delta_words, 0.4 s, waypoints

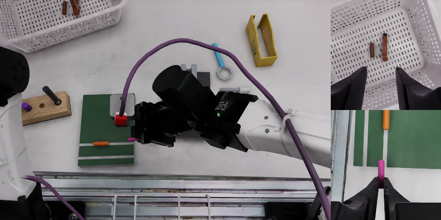R -60 605 168, -79 61 -5, -6 1 100, 7. L -263 448 568, -2 71 70, 100 0 3, 38. Camera 690, -1 93 36, 100 1 0

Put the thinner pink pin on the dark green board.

R left 27 down 15 away 4 tipaway 1 cw 2 tipleft 2 close 7 L right 3 down 37 near 4 tipnear 7 close 1
